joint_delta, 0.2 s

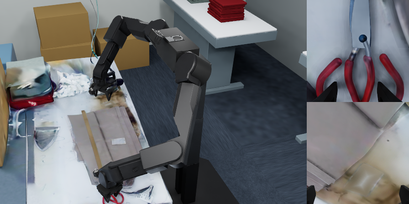R joints -58 70 102 -100 -67 2 52, 412 -386 102, 0 -1 -100, 65 -76 1, 93. L joints 37 -39 -57 63 36 -41 -60, 535 307 14, 1 0 -100, -89 -45 -1, 44. Torso joints 15. Base. Camera 695 1308 1219, -28 -78 -56, -94 34 0

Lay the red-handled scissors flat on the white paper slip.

R500500500500500500500501 L499501500497497499501501 B500500500
